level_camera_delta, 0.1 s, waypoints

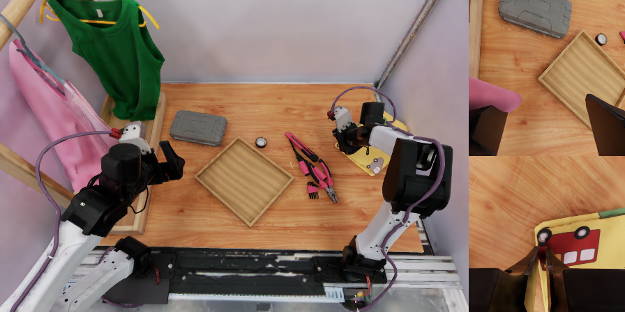R 377 828 523, -17 83 53, 81 -19 56, 10. L -196 626 352, 19 48 86, 95 -31 -4, 88. Camera 846, -2 86 51, 100 2 0

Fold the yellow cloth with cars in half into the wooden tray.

R495512498499499504493
